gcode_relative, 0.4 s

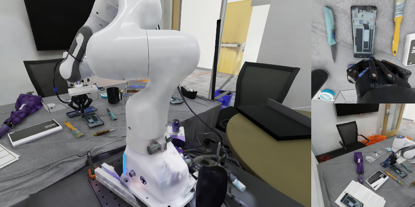R 593 31 22, 0 1 -100, 4 100 1, 3. Camera -315 224 433, 72 -58 -38, -63 -78 0

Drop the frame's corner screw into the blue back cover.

G91 G1 X-0.2 Y-0.5 Z1.6 A0.0 B0.0 C0.0 S0.0
